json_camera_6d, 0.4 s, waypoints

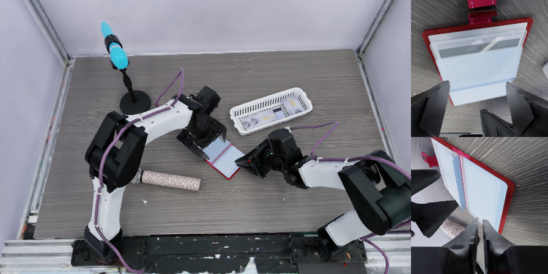R 109 77 1012, -53 -11 84, 51 76 41, 4. L 24 33 1042, 19 35 92, 66 -74 15, 71. Camera 960, -2 -49 -87
{"right": {"position": [0.109, 0.077, 1.012], "rotation": [0.682, -0.646, 0.343, 0.508, 0.755, 0.414], "gripper": 0.004}, "left": {"position": [0.024, 0.033, 1.042], "rotation": [-0.726, -0.578, 0.371, 0.661, -0.736, 0.146], "gripper": 0.071}}

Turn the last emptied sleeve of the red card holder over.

{"right": {"position": [0.109, 0.077, 1.013], "rotation": [0.678, -0.647, 0.349, 0.508, 0.755, 0.414], "gripper": 0.006}, "left": {"position": [0.018, 0.042, 1.049], "rotation": [-0.721, -0.590, 0.363, 0.675, -0.717, 0.176], "gripper": 0.072}}
